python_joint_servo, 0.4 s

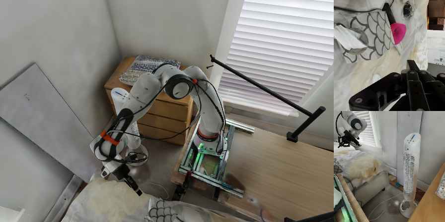R joints 18 32 30 -113 39 108 -46, 208 489 172, -81 28 -51, -48 19 86, 0. Camera -15 659 1118, 25 -58 -78, -92 -40 0
arm.servo_j([0.314, 0.550, 0.527, -1.976, 0.677, 1.884, -0.796])
arm.gripper.move(0.000)

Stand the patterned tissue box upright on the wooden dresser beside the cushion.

arm.servo_j([0.273, 0.750, 0.520, -1.874, 0.673, 1.810, -0.971])
arm.gripper.move(0.026)
